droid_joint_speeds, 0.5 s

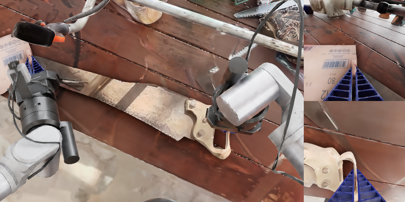R joints -62 -29 56 -77 -60 88 -42, 375 -91 26, 0 1 -100, 13 -99 -1, 8. L joints -1 39 -33 -91 -51 59 -25, 399 435 15, 77 54 -33, 60 -80 9, 9. Camera 134 25 1115, 23 7 -97, 31 -95 0

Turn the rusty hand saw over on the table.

[0.02, -0.06, -0.01, -0.14, 0.03, 0.01, 0.07, 1.00, 0.08, 0.11, 0.05, -0.30, 0.15, 0.10, 0.18, 1.00]
